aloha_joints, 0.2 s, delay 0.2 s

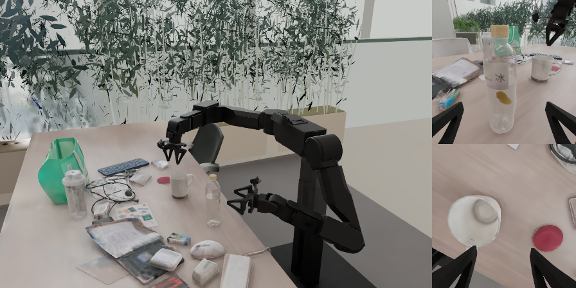R joints -91 49 89 -88 -91 -9 82, 625 -269 169, 15 9 -98, 49 -87 0, 61. L joints -1 -32 -15 127 37 -7 -23, 479 122 135, 77 -64 0, -64 -77 1, 99. Torso joints 140. Base. Camera 1060 1421 887, -34 -88 -34, -93 36 0
[-0.024, -0.561, -0.257, 2.218, 0.640, -0.120, -0.394, 0.99, -1.596, 0.863, 1.554, -1.542, -1.581, -0.162, 1.434, 0.61, 0.140, 0.000, 0.000, 0.000]

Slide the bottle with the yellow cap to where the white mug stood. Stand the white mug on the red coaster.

[0.103, -0.494, -0.328, 2.127, 0.601, -0.120, -0.421, 0.99, -1.562, 0.835, 1.601, -1.537, -1.576, -0.180, 1.330, 0.48, 0.140, 0.000, 0.000, 0.000]
